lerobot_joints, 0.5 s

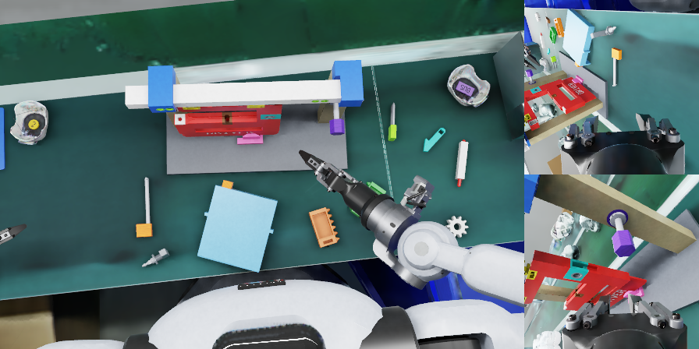R joints -71 8 -15 137 120 20 3, 334 -111 153, 69 54 -48, -15 -54 -83, 26. L joints 72 28 34 -95 58 -6 -69, 252 427 179, 41 -71 -56, 0 62 -79, 56. Camera 120 -3 1273, 17 -2 -99, -11 -99 0
{"right_j1.pos": -71.4, "right_j2.pos": 8.2, "right_j3.pos": -15.4, "right_j4.pos": 137.2, "right_j5.pos": 120.5, "right_j6.pos": 20.3, "right_j7.pos": 2.5, "right_grip.pos": 29, "left_j1.pos": 72.2, "left_j2.pos": 28.2, "left_j3.pos": 34.4, "left_j4.pos": -95.3, "left_j5.pos": 58.2, "left_j6.pos": -5.6, "left_j7.pos": -69.3, "left_grip.pos": 62}

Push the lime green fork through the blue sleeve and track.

{"right_j1.pos": -69.9, "right_j2.pos": -11.2, "right_j3.pos": -11.6, "right_j4.pos": 138.1, "right_j5.pos": 124.3, "right_j6.pos": 14.0, "right_j7.pos": 12.6, "right_grip.pos": 29, "left_j1.pos": 72.2, "left_j2.pos": 28.2, "left_j3.pos": 34.4, "left_j4.pos": -95.3, "left_j5.pos": 58.2, "left_j6.pos": -5.6, "left_j7.pos": -69.3, "left_grip.pos": 63}
